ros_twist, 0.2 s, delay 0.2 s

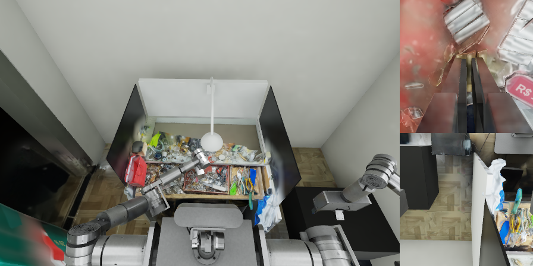R 183 -492 311, 2 0 -100, -1 100 0, 80. L 546 50 -57, 14 1 -99, -94 -32 -13, 3. Camera -96 13 1143, 63 2 -77, 3 -100 0

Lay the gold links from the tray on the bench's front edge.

right_twist: {linear: {x: 0.000, y: 0.000, z: 0.000}, angular: {x: 0.00, y: 0.00, z: 0.00}}
right_gripper: {position: 0.079}
left_twist: {linear: {x: 0.026, y: 0.009, z: 0.007}, angular: {x: -0.08, y: -0.02, z: 0.74}}
left_gripper: {position: 0.002}
